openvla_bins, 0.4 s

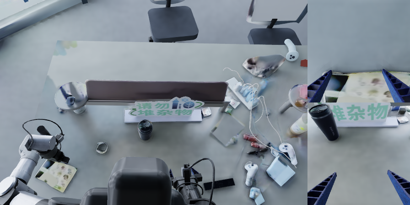R 139 343 1154, -15 -44 88, 99 -10 11, 103. L -543 331 1278, -3 49 87, 97 24 -10, 102. Camera 1301, 2 -49 -87

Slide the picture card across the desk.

128 128 128 128 128 128 255 111 154 113 129 101 81 254
